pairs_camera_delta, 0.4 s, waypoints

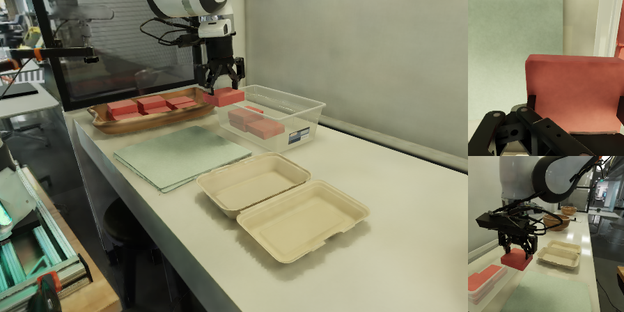R -30 -173 924, 7 90 43, 82 -30 49, 78. Camera 409, -5 -89 -45

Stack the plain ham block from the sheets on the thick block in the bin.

position x=+112 y=-34 z=+55 rotation rx=+0.4 ry=-1.8 rz=+0.9 grip=-40
